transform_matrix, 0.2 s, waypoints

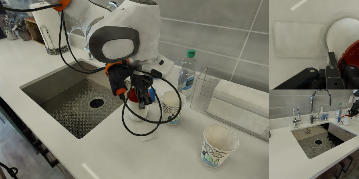R 544 -193 92, 4 7 -100, 55 83 8, 6. Camera 219 -460 498, 58 53 -62, 64 -76 -5
matrix: -0.834 0.551 0.041 0.544 0.552 0.831 0.066 -0.193 0.002 0.078 -0.997 0.092; gripper: 0.006

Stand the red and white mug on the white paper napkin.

matrix: -0.833 0.552 0.038 0.546 0.553 0.831 0.061 -0.197 0.002 0.072 -0.997 0.088; gripper: 0.000
